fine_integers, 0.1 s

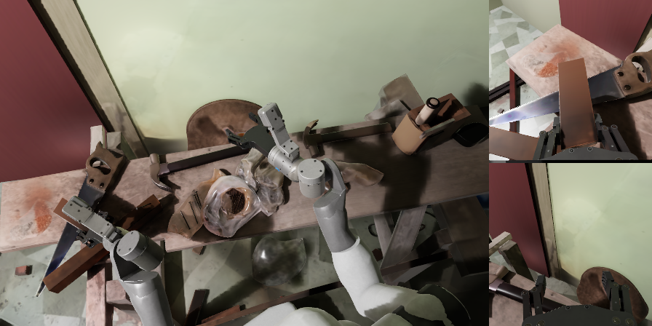R 574 -245 192, 96 11 -25, 12 -99 1, 72. L 586 209 100, 75 36 -55, 43 -90 0, 42. Camera 120 43 989, 39 -26 -88, -55 -83 0
57385,-24514,19244,-24288,-1516,-18806,7240,58571,20928,9980,-25318,-5786,-13612,4164

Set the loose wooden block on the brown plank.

57385,-24514,19245,-24288,-1516,-18806,7240,55553,19508,9784,-25360,-5731,-13591,0
